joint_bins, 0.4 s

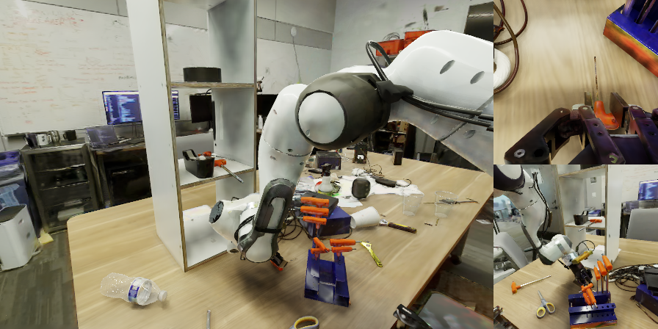R joints 15 57 -11 -96 -45 131 -39, 591 -75 22, -7 -68 -73, -100 10 1, 22. Camera 80 429 587, 78 -55 -29, -58 -82 -1

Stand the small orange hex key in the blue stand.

128 118 128 120 128 127 126 0
